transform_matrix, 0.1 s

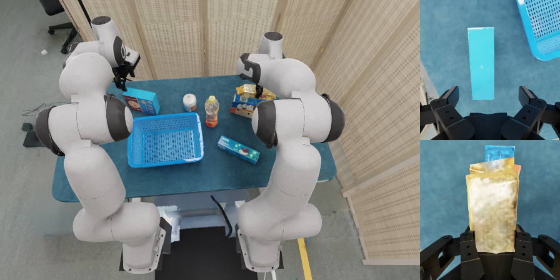R 636 -282 175, 1 0 -100, -99 16 -1, 43. L 650 343 233, 0 0 -100, -96 26 0, 85. Camera -120 -35 1100, 47 -1 -89, -1 -100 0
right matrix: -0.157 -0.988 0.009 0.636 -0.988 0.157 0.001 -0.282 -0.002 -0.008 -1.000 0.175; gripper: 0.043
left matrix: -0.264 -0.965 0.001 0.650 -0.965 0.264 0.003 0.343 -0.004 0.000 -1.000 0.233; gripper: 0.085

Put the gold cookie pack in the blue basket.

right matrix: -0.164 -0.986 -0.003 0.636 -0.986 0.164 -0.002 -0.287 0.002 0.002 -1.000 0.181; gripper: 0.024
left matrix: -0.262 -0.965 0.002 0.650 -0.965 0.262 0.005 0.343 -0.006 -0.001 -1.000 0.233
